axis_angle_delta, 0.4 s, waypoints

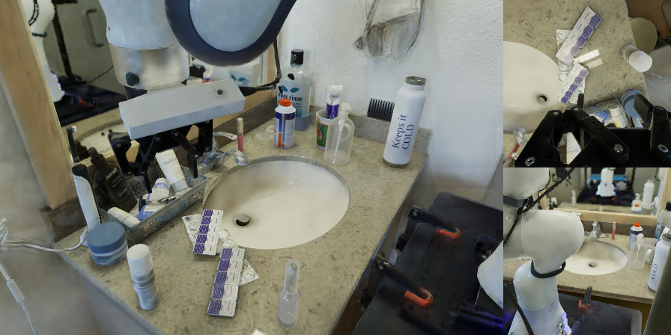R 488 321 214, 9 -8 -99, 34 94 -5, 70. Camera 114 580 498, 54 -66 -51, -77 -64 0

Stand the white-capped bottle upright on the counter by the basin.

position: -0.3 8.3 -2.5; rotation: 0.23 0.38 0.90 16.3; gripper: 7.0
